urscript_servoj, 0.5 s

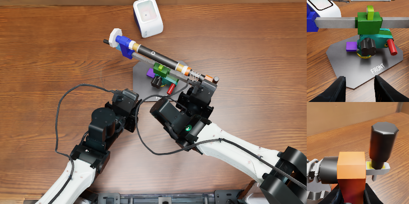R joints 47 93 51 -23 67 61, 334 -117 153, 81 -48 -34, -51 -86 1, 21. L joints -22 65 20 19 6 2, 305 96 136, 78 -45 -43, -50 -87 1, 32. Camera 49 44 896, 31 -1 -95, -2 -100 0
servoj([0.8274, 1.6187, 0.8844, -0.3959, 1.1686, 1.0615]) # right
rq_move(201) # right
servoj([-0.3914, 1.1261, 0.3419, 0.3352, 0.1115, 0.0357]) # left
rq_move(172) # left

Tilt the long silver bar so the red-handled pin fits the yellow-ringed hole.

servoj([0.8304, 1.6228, 0.8895, -0.4006, 1.1715, 1.0686]) # right
rq_move(145) # right
